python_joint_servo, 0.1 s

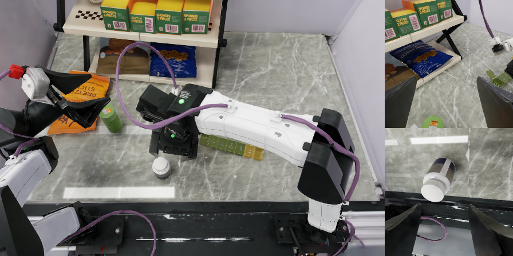R joints 60 115 99 -62 4 67, 187 79 126, 17 17 -97, -8 -98 -19, 66. L joints 21 70 23 71 70 -23, 304 256 267, 64 -75 15, -76 -65 -1, 85. Camera -52 32 755, 45 -2 -89, -1 -100 2
right.servo_j([1.056, 2.012, 1.729, -1.079, 0.068, 1.162])
right.gripper.move(0.066)
left.servo_j([0.366, 1.213, 0.398, 1.239, 1.222, -0.394])
left.gripper.move(0.085)

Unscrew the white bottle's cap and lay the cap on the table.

right.servo_j([1.073, 2.108, 1.894, -1.241, 0.056, 1.281])
left.servo_j([0.371, 1.242, 0.403, 1.264, 1.188, -0.414])
